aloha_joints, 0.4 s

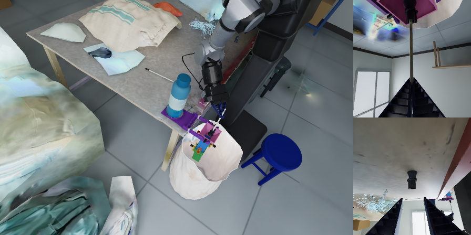R joints -16 -65 30 -54 -129 77 -35, 255 -352 84, 7 70 -71, -99 10 0, 42. L joints 25 104 -39 -116 70 74 85, -133 562 181, -74 31 -60, -40 -92 1, 5. Camera -246 1158 868, 29 -51 -81, -72 -67 17
[0.441, 1.807, -0.677, -2.025, 1.219, 1.295, 1.484, 0.05, -0.275, -1.135, 0.525, -0.950, -2.257, 1.352, -0.617, 0.40]

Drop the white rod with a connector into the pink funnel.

[0.365, 1.625, -0.686, -1.911, 1.126, 1.402, 1.509, 0.39, -0.275, -1.135, 0.525, -0.950, -2.257, 1.352, -0.617, 0.41]
